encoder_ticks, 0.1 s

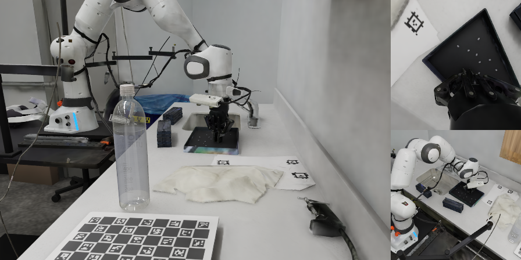R joints 4 35 -16 -111 16 144 -73, 599 -126 21, -2 -1 -100, -78 63 1, 17. Camera 635 -1264 387, -10 95 -28, 99 11 -1
2098,2450,1865,781,2234,3692,1218,17

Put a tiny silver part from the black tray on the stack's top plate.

2090,2454,1875,780,2244,3711,1209,18
